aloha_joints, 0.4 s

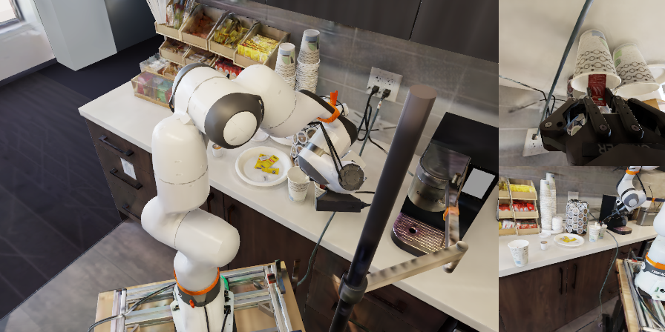R joints -41 2 -29 -142 84 141 -126, 275 -464 131, 70 -16 -70, 23 97 1, 30. Camera -578 -31 1022, 73 -14 -67, -19 -98 0
[-0.716, 0.042, -0.500, -2.474, 1.459, 2.456, -2.202, 0.35]

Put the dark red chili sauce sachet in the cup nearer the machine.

[-0.714, 0.112, -0.494, -2.451, 1.548, 2.447, -2.270, 0.00]
